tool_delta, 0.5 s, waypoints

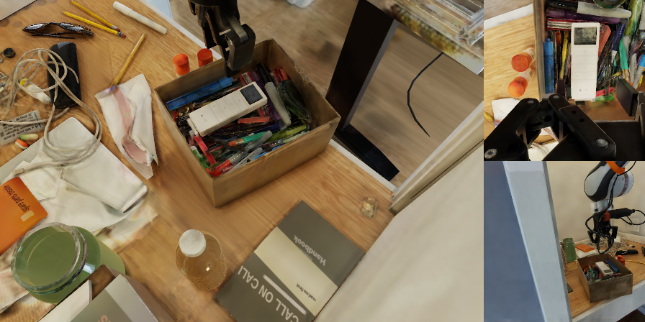R -27 380 354, 4 100 3, 49 1 -87, 56. Camera 572, 0 89 45, 100 0 0

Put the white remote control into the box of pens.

R505503501498502500499
